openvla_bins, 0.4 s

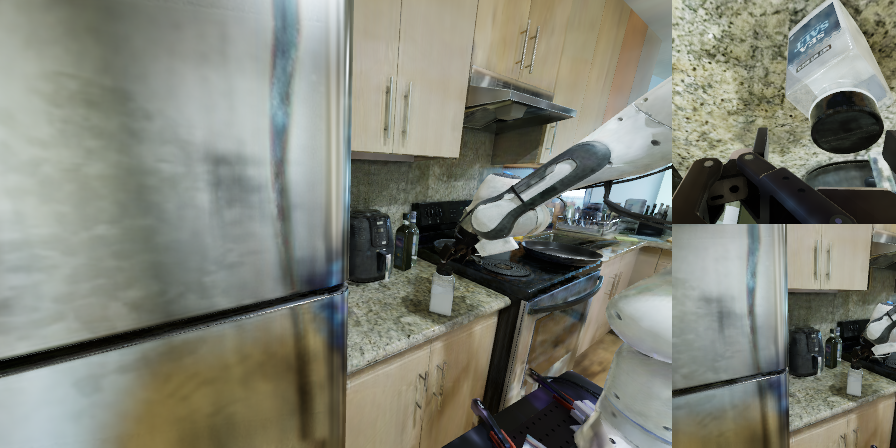R 415 146 760, -11 82 57, -94 10 -32, 82. Camera 484, 0 -98 -21

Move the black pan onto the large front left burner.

161 115 158 120 122 104 238
